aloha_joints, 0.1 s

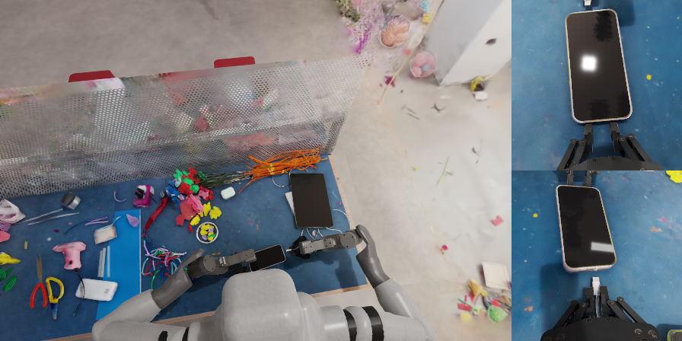R joints -15 47 -8 -108 1 -7 66, 277 -138 21, 7 78 -62, 97 9 23, 8. L joints -17 56 52 -131 -20 52 -32, 241 56 15, 10 -54 -83, -98 -18 0, 23. Camera 45 7 1249, 44 -3 -90, -10 -99 -2
[-0.291, 0.984, 0.916, -2.288, -0.351, 0.915, -0.552, 0.31, -0.255, 0.827, -0.136, -1.885, 0.013, -0.120, 1.149, 0.11]

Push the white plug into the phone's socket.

[-0.291, 0.984, 0.916, -2.288, -0.351, 0.915, -0.552, 0.31, -0.155, 0.832, -0.203, -1.814, 0.008, -0.260, 1.211, 0.00]
